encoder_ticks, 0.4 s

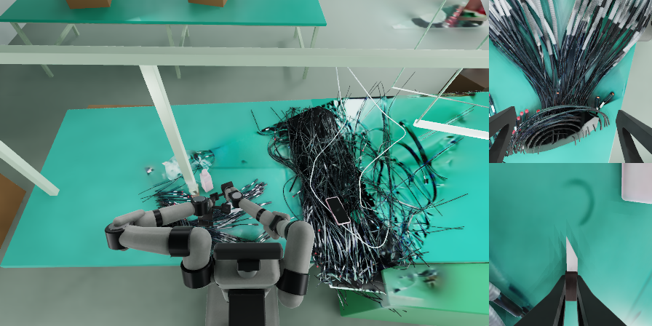R joints -21 -4 -52 -60 -62 23 -40, 528 87 19, 45 19 -87, 81 33 49, 9. L joints -53 72 -76 -142 -6 57 -58, 290 162 212, -4 -3 -100, -100 4 4, 89. Camera -189 27 1374, 56 -3 -83, -2 -100 2
1809,2002,1458,1367,1341,2311,1589,9,1443,2868,1189,434,1982,2698,1390,89

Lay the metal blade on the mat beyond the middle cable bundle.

1807,2004,1458,1369,1336,2310,1591,4,1443,2868,1189,434,1982,2698,1390,89
